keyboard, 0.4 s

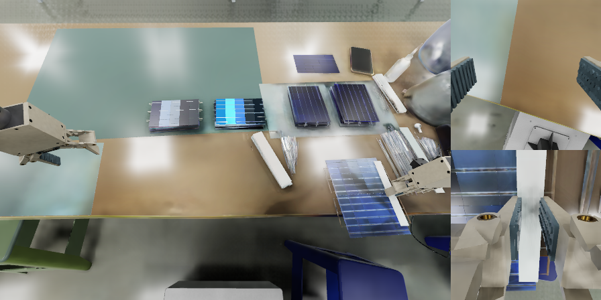R 467 522 150, 0 100 0, 100 0 3, 14. L -337 408 200, -6 98 16, 94 0 34, 76. Base. Head 0 62. Camera 542, 0 88 47, 100 -1 0

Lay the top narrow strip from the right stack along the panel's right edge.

R> a2 f1 s2 q1 x4
